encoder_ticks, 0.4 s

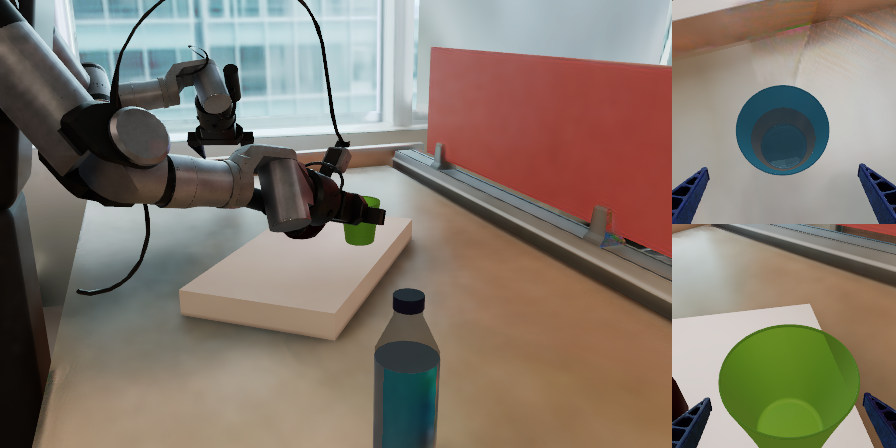R joints -45 -20 31 -55 87 -22 26, 590 1 103, 66 67 -34, 71 -71 -1, 103. L joints -28 39 6 -74 -5 83 19, 421 600 114, 18 69 -70, 97 -26 0, 103. Camera 195 -1119 467, 29 91 -31, 95 -30 -1
1537,1821,2397,1421,3040,1802,2348,103,1728,2489,2117,1208,1991,2994,2270,103

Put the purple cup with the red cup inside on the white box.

1553,1751,2476,1337,3037,1847,2431,103,1728,2489,2117,1208,1991,2994,2270,103
